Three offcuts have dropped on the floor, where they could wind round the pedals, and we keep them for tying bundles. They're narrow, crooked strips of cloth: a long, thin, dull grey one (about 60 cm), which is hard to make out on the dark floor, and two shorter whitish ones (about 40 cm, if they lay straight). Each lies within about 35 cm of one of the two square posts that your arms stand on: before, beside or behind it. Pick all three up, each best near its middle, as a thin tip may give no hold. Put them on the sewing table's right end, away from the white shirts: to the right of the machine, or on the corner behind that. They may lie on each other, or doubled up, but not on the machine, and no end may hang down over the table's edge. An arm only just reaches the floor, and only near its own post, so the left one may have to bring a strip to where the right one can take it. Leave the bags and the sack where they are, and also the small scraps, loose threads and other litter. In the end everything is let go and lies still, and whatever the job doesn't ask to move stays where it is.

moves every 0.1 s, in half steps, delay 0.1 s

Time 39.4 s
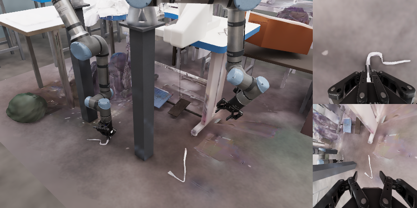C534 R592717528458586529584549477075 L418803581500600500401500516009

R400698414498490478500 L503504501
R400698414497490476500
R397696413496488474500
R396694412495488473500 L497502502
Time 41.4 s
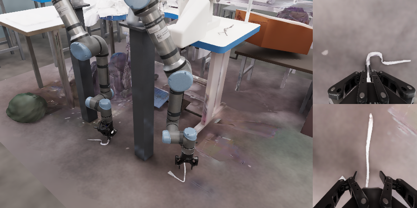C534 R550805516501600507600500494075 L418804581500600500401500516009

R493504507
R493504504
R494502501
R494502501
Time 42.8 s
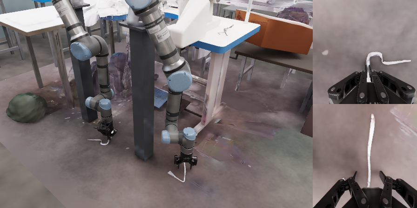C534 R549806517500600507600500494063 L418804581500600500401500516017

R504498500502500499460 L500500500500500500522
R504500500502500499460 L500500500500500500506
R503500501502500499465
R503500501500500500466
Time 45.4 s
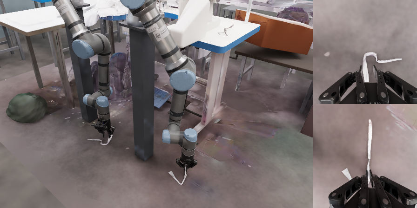C534 R550799506499600508600502493009 L411796580500600501402500522040

R515352418509512518492 L300482500505548497500
R521334440511514521492 L287498505505552497500
R530316472511516526492 L282500509503554498500
R537304496511516529492 L276500514503554501500
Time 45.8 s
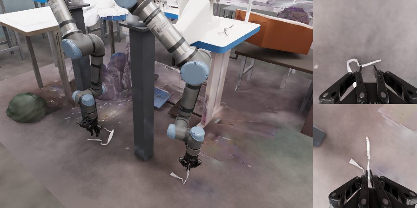C534 R552782496492599511599509489009 L387794579502600503409501541040

R542298519510516531492 L277490512499554503500
R544294534510516531492 L278480511498554504500
R543296542509514530492 L289474509498552504500
R539300544508514528492 L301468506496550505500
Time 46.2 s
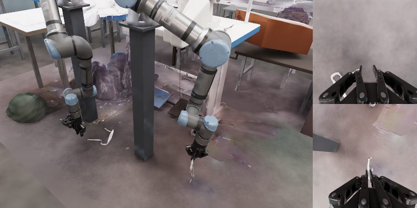C534 R557758498480597516596522483009 L361793580502600502420500560040

R532330537507510522492 L326472507496544505500
R523362530503508517492 L348478510498538504500
R515406521502504511492 L383484509498530504500
R510442513501504506492 L411490508498522501500
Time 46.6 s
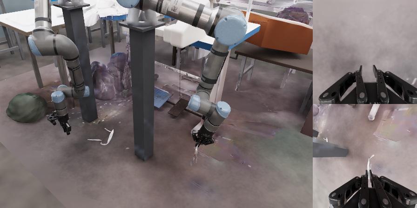C534 R561738502473594520593531480009 L340789580501600500432500574040

R505468508 L443494507498514501500
R503484505 L465496505498508501500
R502492503 L480498503
R503496501 L491500501
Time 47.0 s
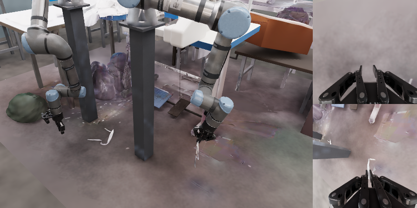C534 R561735503472594520592532479009 L334789581500600500437500577040

L496500500
hold
hold
hold
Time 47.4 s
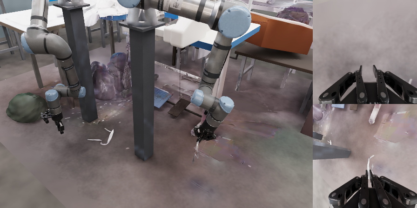C534 R561734503472594521592533479009 L333789581500600499437500578040

hold
hold
hold
hold
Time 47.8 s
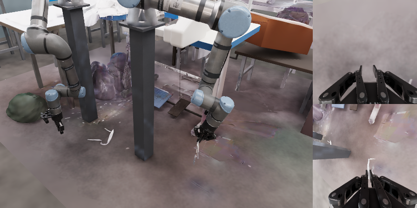C534 R562734503472594520592532479009 L333789581500600499437500578040

hold
hold
hold
hold
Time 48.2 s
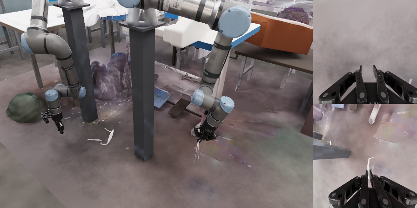C534 R562734503472594520592532479009 L333789581500600499437500578040

hold
hold
hold
hold
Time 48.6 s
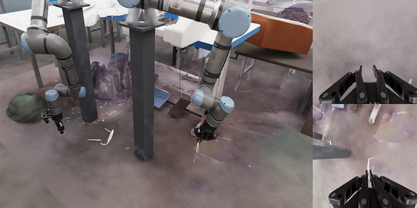C534 R562734503472594520592532479009 L333789581500600499437500578040

hold
hold
hold
hold
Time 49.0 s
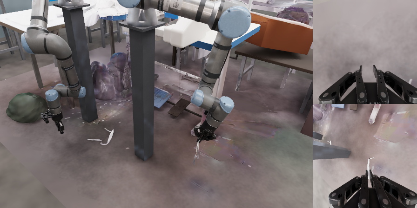C534 R562734503472594520592532479009 L333789581500600499437500578040

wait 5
R502484503501500502492
R504468507500500504492
R512426516503502508492
R523386521502504511492
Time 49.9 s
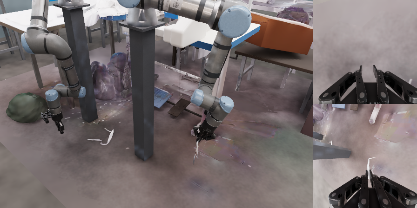C534 R561732504471593521592534479009 L333789581500600499437500578040

R529346531504506514492
R532314537505508516492
R533294541505508516492
R533284545505508516492
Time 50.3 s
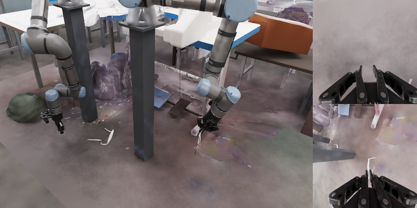C534 R564714507466591523589539477009 L333789581500600499437500578040

R531278549502508515492
R530276552502510515492
R525276555501510513492
R524276558501512513492
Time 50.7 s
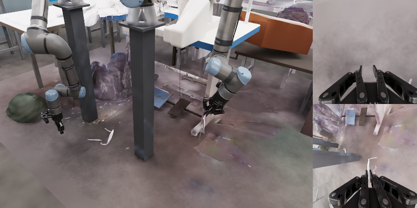C534 R568687513461588526585545474009 L333789581500600499437500578040

R522276562500512512492
R520276563500512512492
R521278565499512510492
R521278567499512510492
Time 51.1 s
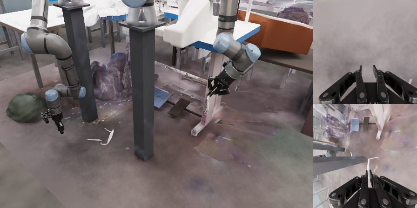C534 R571661520458586528581550470009 L333789581500600499437500578040

R523278568501512509492
R523278568500512507492
R525278567500512507492
R527278566501512506492
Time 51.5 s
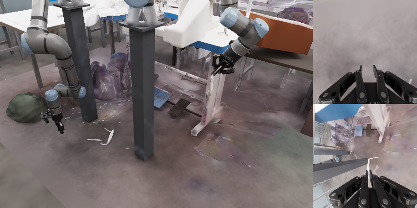C534 R574634528456585530578553466009 L333789581500600499437500578040

R528278567501512506492
R528278567501512506492
R527280570501512506492
R525280571501512506492
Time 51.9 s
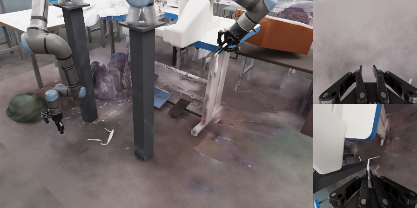C534 R577608536455583533574555462009 L333789581500600499437500578040

R525282579501512506492
R522284585503514508492
R529300607502514511492
R534314627500516514492
